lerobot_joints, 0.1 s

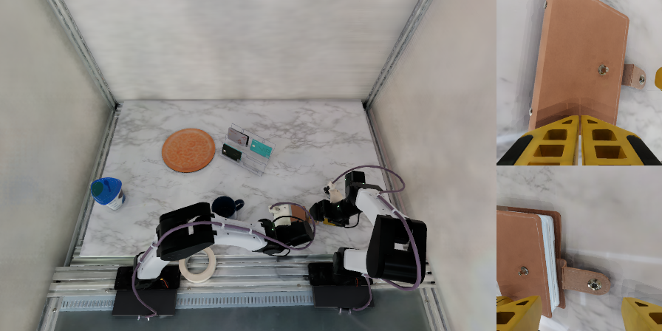R joints -8 75 32 -48 -27 -5, 179 -259 36, 6 44 -90, -8 -89 -44, 54. L joints -80 119 74 -12 -23 -83, 145 -167 32, 46 -42 -78, 4 -87 50, 0. Camera -160 16 970, 51 -3 -86, -2 -100 2
{"right_j1.pos": -8.3, "right_j2.pos": 75.3, "right_j3.pos": 32.3, "right_j4.pos": -47.7, "right_j5.pos": -26.8, "right_j6.pos": -5.4, "right_grip.pos": 58, "left_j1.pos": -79.7, "left_j2.pos": 119.4, "left_j3.pos": 73.9, "left_j4.pos": -11.6, "left_j5.pos": -23.3, "left_j6.pos": -82.8, "left_grip.pos": 0}

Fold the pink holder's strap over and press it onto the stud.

{"right_j1.pos": -7.6, "right_j2.pos": 76.3, "right_j3.pos": 31.7, "right_j4.pos": -45.6, "right_j5.pos": -26.9, "right_j6.pos": -4.1, "right_grip.pos": 59, "left_j1.pos": -79.6, "left_j2.pos": 120.2, "left_j3.pos": 73.8, "left_j4.pos": -12.2, "left_j5.pos": -22.9, "left_j6.pos": -82.7, "left_grip.pos": 0}
